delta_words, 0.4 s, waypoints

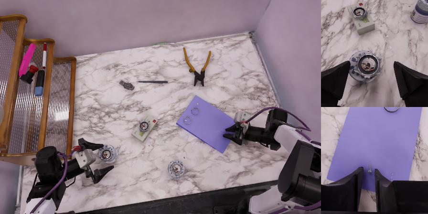R 262 865 249, -82 47 33, 36 -1 93, 21. L -215 802 142, 81 32 48, 51 0 -86, 84. Camera 891, -1 92 39, 100 1 0

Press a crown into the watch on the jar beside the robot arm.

R right 0 close 1 L right 4 up 3 away 2 tipaway 3 cw 1 tipright 5 open 1
